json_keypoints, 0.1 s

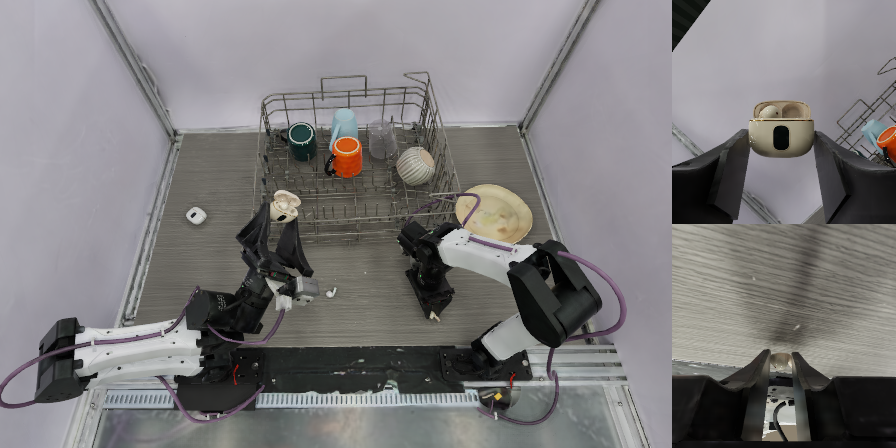R 124 -198 24, -12 -2 -99, 28 -96 -1, 21. L 181 121 374, 71 -48 51, 8 -67 -74, 54. Camera -172 10 941, 51 2 -86, -1 -100 -3
{"right": {"points": [138.4, -194.8, 142.7, 118.3, -178.2, 23.8, 129.7, -217.3, 23.5]}, "left": {"points": [95.7, 177.5, 312.4, 184.5, 95.7, 346.9, 178.4, 145.3, 401.2]}}

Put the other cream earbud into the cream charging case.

{"right": {"points": [138.6, -195.1, 142.9, 118.2, -182.7, 23.9, 128.4, -216.6, 23.9]}, "left": {"points": [95.8, 177.5, 312.3, 184.0, 99.4, 351.0, 178.9, 141.7, 397.1]}}
